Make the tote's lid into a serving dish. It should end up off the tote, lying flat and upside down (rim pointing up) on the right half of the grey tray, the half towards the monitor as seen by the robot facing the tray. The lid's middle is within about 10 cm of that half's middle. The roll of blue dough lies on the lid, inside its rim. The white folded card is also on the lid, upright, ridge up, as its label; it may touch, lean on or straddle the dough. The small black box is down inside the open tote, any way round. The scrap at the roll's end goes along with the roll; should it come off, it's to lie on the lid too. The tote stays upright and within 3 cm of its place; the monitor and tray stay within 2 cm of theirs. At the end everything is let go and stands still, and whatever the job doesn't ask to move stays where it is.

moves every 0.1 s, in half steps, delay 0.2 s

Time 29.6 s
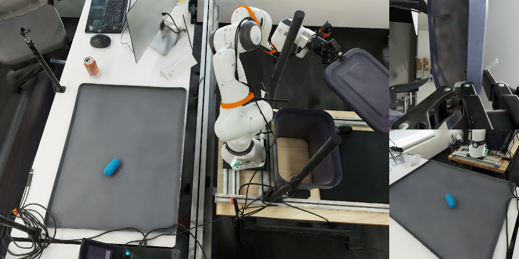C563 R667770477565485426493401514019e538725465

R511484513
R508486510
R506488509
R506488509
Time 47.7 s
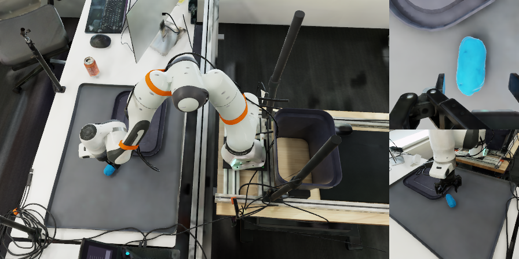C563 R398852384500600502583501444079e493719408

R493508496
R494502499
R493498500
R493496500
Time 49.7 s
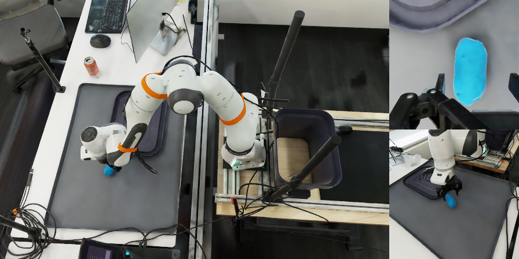C563 R398859383502600500582498443079e489723408

R489518503
R491520504
R492522502
R492516502
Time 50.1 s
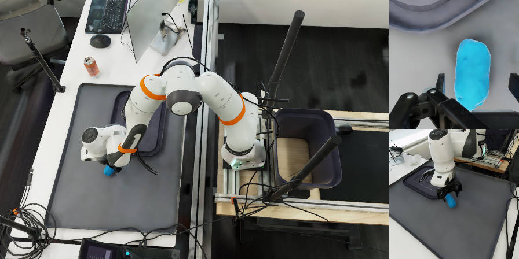C563 R398862383502600499582498442079e488724408

R490510501
R490504501
R490502501
R492502502502500504460
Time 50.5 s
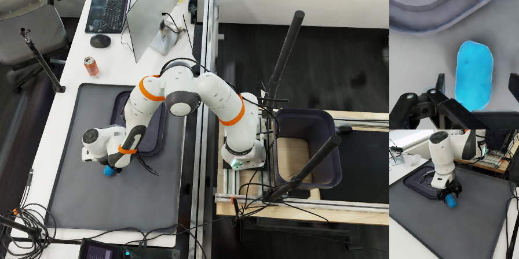C563 R398864384502600499582498442079e487726408

R495502501502500504460
R495502501502500504460
R497502501501502503460
R499502502502502501460
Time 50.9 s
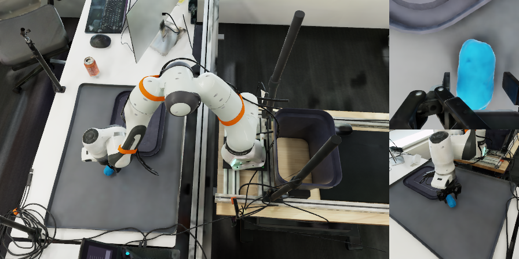C563 R397864384501600500582499443062e487726408

R502500501500502500460
R502500501500502500461
R502502501500502500464
R502502501500500500464
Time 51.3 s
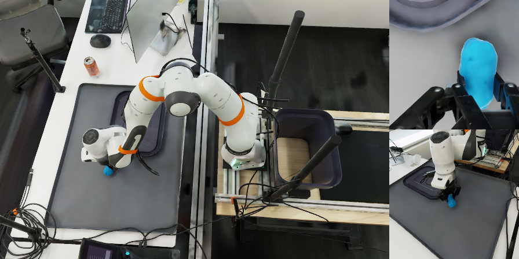C563 R397864383500600500582500442036e487726408

R502502501500500500464
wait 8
R504476505
R506452509
R522426530500510500490
R540404550500520500490
R560412567499534497490
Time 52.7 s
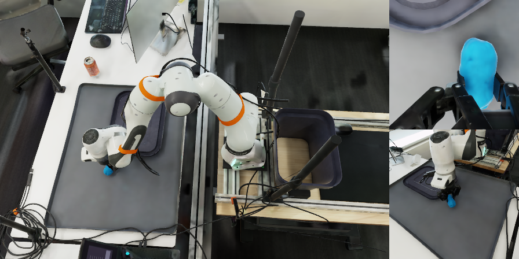C563 R396863384500600500581500442036e488725408

R577430573498542496490
R575452557498536496490
R575466557498538496490
R572472555497542498490
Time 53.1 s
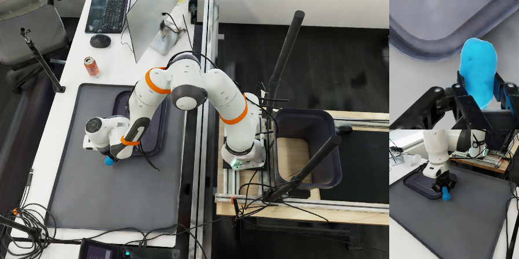C563 R400855395499600501572501430036e494719411

R561474546497538501490
R559474553497540501490
R562474556497542501490
R552472541497534501490
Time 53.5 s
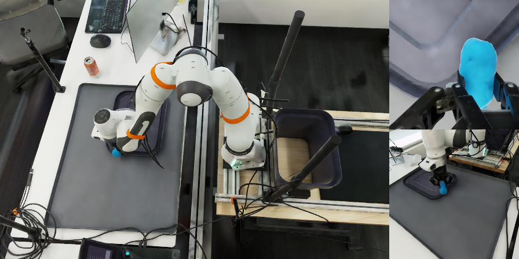C563 R409855404501600501557501418036e499714412

R549478539497530501490
R544482532497528501490
R534482521496520502490
R530492516496516502490
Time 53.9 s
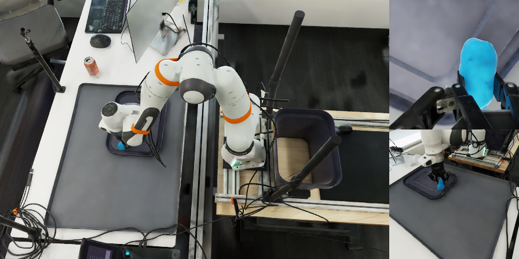C563 R415856413501600502543501410036e502712413

R524498510496512502490
R523500509497512501490
R517496503497510501490
R510498499497506501490
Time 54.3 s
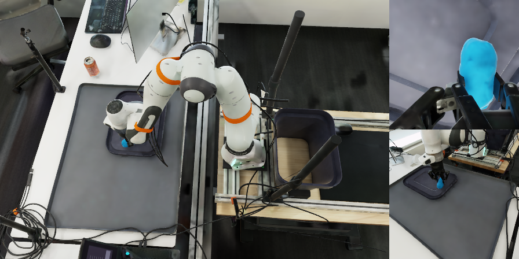C563 R419858417500600502537501407036e503711414

R507500497
R505504496
R504506498
R504508498
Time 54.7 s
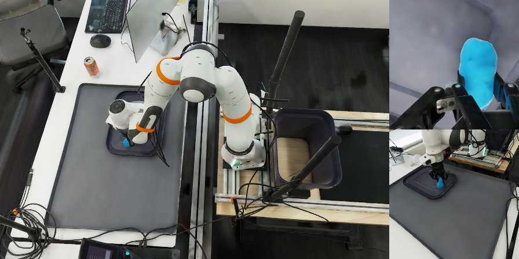C563 R420859417500600501535501406036e503711414

R502508497
R502502497
hold
hold
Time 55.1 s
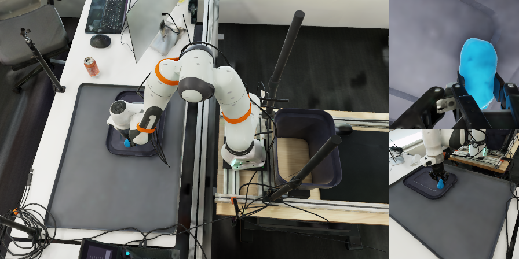C563 R421861418500600501535501406036e502712414

hold
R502498497497502501530
R502498497497502501530
R502498497497502501530
R502498497498500499522
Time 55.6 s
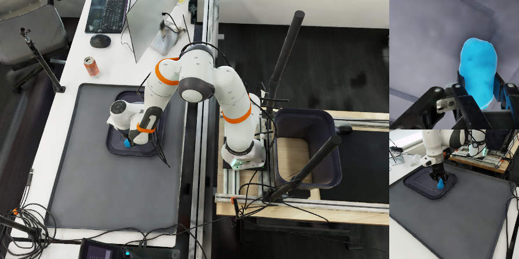C563 R421861418500600501534501406040e502712414

R499496497498500499513
R499496497498498499505
R499496497
hold
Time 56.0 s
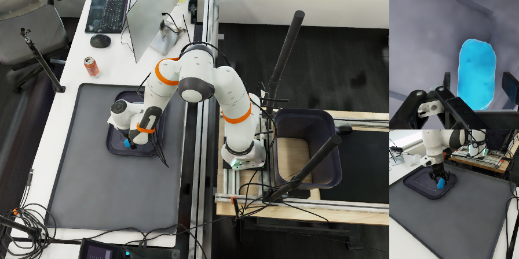C563 R421861417500600500533500405066e502712414

hold
hold
hold
hold
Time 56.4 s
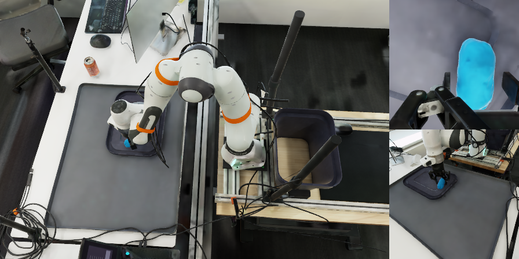C563 R421861417500600500533500406066e502712414

hold
hold
hold
hold
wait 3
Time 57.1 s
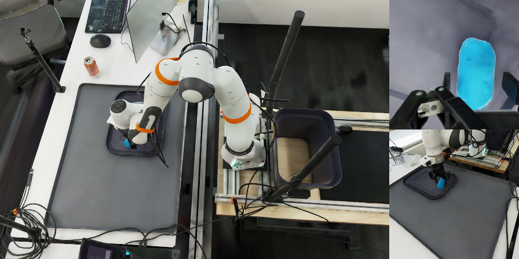C563 R421861417500600500534500406066e502712414

hold
R500476500
R500452500
R513428524496504500500
R526414549491510499500
